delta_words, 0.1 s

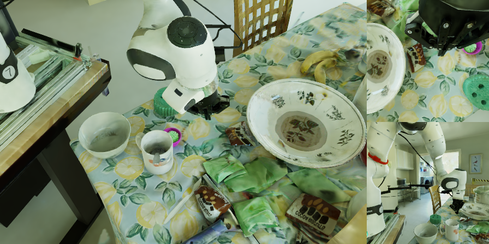R 67 649 554, 18 95 24, -98 17 7, 1. Camera 749, 0 77 63, 100 0 0

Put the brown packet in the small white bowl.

R right 41 down 4 near 37 tipaway 7 cw 20 tipright 1 close 1
